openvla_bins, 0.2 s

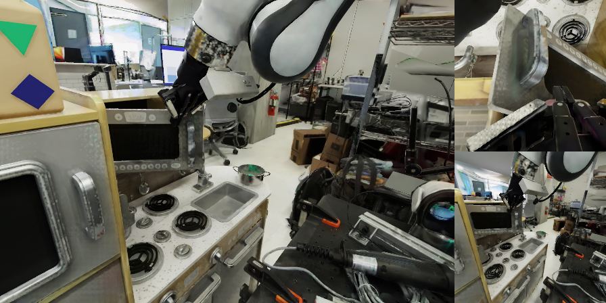R -121 -73 515, -47 63 62, -63 25 -74, 0. Camera 511, 5 -93 -36

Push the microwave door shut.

122 120 147 128 128 129 0
